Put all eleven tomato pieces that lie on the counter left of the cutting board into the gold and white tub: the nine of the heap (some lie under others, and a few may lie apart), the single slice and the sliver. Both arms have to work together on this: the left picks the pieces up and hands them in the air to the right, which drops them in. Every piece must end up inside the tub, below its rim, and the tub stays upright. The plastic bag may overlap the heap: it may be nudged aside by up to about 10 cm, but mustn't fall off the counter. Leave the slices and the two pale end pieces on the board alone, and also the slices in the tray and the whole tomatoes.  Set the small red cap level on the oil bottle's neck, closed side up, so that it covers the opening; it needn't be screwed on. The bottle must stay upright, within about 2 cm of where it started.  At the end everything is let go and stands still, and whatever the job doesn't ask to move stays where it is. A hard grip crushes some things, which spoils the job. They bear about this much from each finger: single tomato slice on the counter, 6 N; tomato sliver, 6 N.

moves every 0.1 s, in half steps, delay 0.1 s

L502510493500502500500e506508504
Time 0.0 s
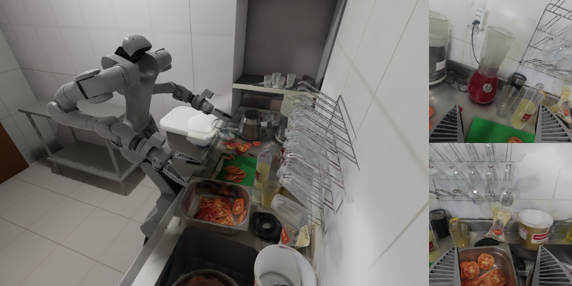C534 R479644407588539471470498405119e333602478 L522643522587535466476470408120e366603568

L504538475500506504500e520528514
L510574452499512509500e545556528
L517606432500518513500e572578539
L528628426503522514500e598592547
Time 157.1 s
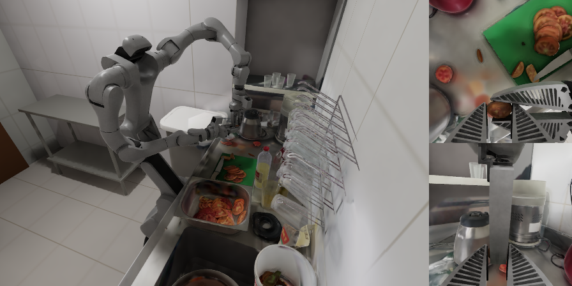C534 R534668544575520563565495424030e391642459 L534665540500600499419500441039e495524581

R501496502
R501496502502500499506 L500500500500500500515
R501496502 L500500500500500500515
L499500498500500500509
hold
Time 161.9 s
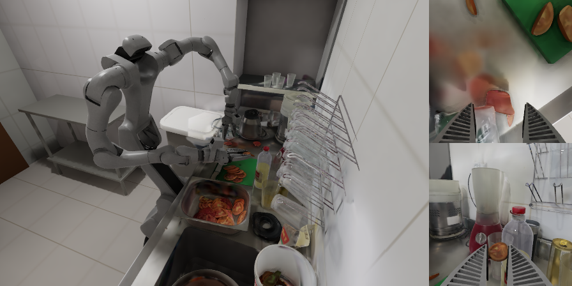C534 R542667471594520527528497404030e376642448 L525702563500600499415500448079e492550597

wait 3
R503500473500506500500 L498506501500516500500
R505500449500510500500 L496512501500530500500
R504500441500510500500 L492510490496534501500
R506498440500510500500 L494508489498534501500
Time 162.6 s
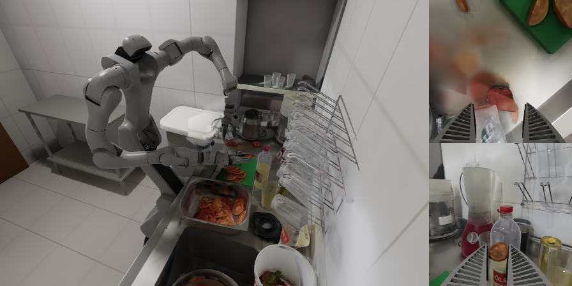C534 R543667463595520522523497403030e376642448 L524705565500600500408500460079e493550596

R506498440500510500500 L496508489498534501500
R504500443501510502500 L495510491498536501500e497508503
R504502443501510502500 L493510492498536501500e495512508
R506502440501510502500 L482514492497532503500
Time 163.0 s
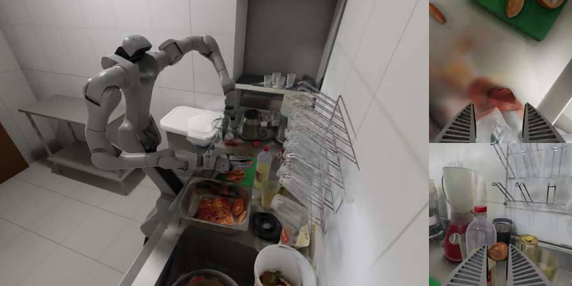C534 R544667450597520515516497401030e377642447 L525707566501600500401501485079e494549595

R506504440500510500500 L485516493497532503500
R506504440500510500500 L495514493499534503500
R507500440502510499500 L497520497501528502500
R509496439502510499500 L491528499501522502500e503526503
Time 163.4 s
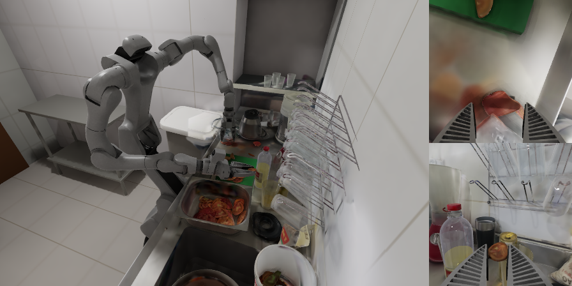C534 R545668438597521508508497400030e378643446 L523710565500600499400500508079e495550594

R506498466 L492518501500512500500e491526516
R506498470500504500500 L481520505
R506500464500506500500 L491516499
R506502464500506500500 L496516500
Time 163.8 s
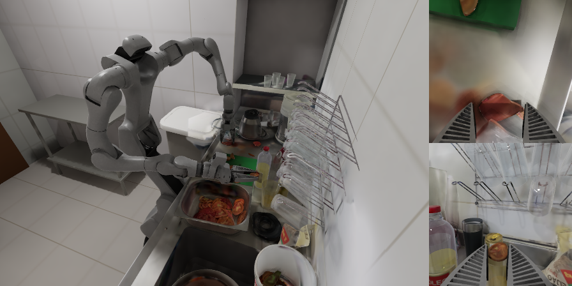C534 R546667429598521503503497400030e379643445 L522714565501600500401501516079e495554594

R503502480 L493510498e496514506
R504498483500504500500 L493506498e493514509
R504500482 L491506503
R504500482 L493506503
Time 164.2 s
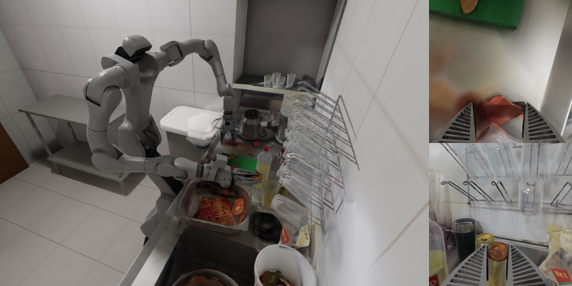C534 R547667424598520500500497400030e380643444 L523715565501600499401501516079e495556595

R503502486501502502500 L496504501
R502502489 L498502501
R502500489 L498502501
R503498490500502500500 Le494508507
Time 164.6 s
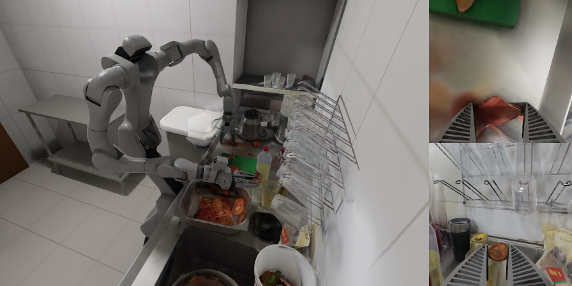C534 R547667420598521498499498400030e381643444 L522716565500600499401500516079e495556595

R503500490 L500502500e494508507
R503502490 L493504505
R502504495 L494502502
L496502501
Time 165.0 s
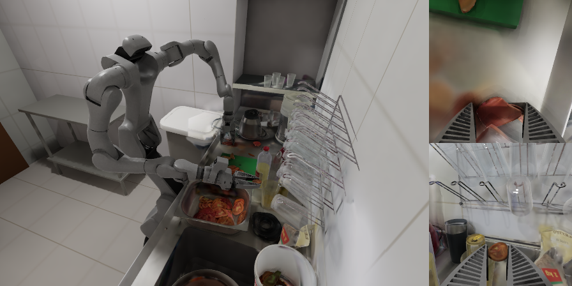C534 R547667418598521497498498400030e381643444 L522716565501600499401501516079e495557595

L496502501
L496502501
L496502501
L496502501
L496500501
L496500501
L496500501
L494500502
L494500502
L496500501
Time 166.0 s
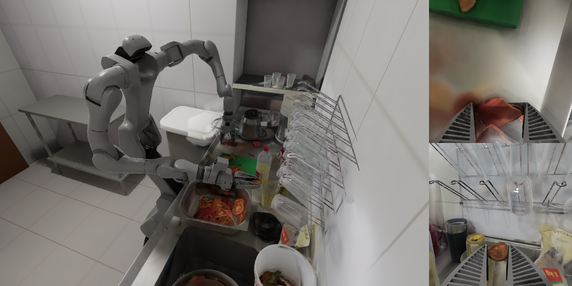C534 R548667418598521497498498400030e382644444 L522716565501600499401501516079e495557595

L496500501
L496500501
L496500501
L496500501
L496502501
L496502501
L496500500
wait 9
L496500501
L496498501
L496498501
hold
hold
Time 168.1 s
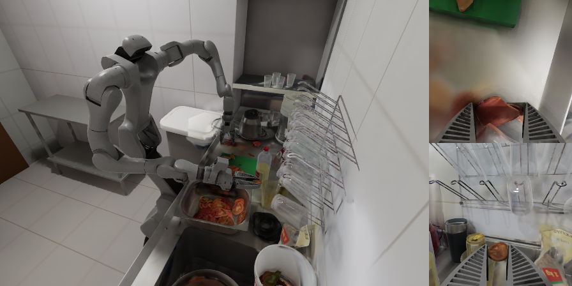C534 R548667418598521497498498400030e382644444 L522716565500600499401500516079e494557596

hold
hold
R502500476500506500500 L501500497500500500488
R505500449500510500500 L501500497500500500488
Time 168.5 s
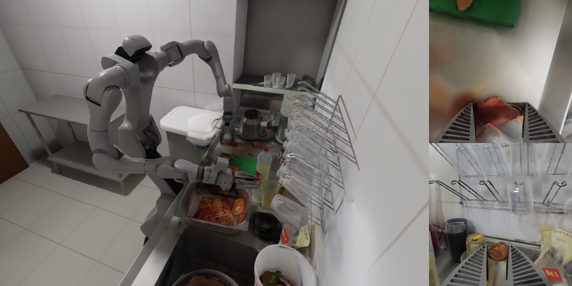C534 R548667418598521497497498400030e382644443 L522716565500600499401500516075e494557596

R506498436500512500500 L498500501501500502495
R506498436500512500500
R506498436500512500500
R506498436500510500500
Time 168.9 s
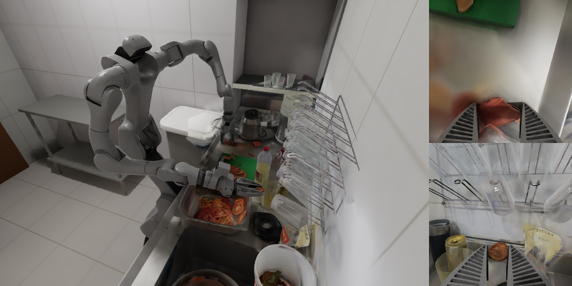C534 R549667406597521489490498401030e385644442 L522716565500600500401500516069e495557595

R508498435500510500500 L498492490
R508498435500512500500 L496482478
R506498436500512500500 L495480463e498496501
R506498436502510499500 L494482455e504498494
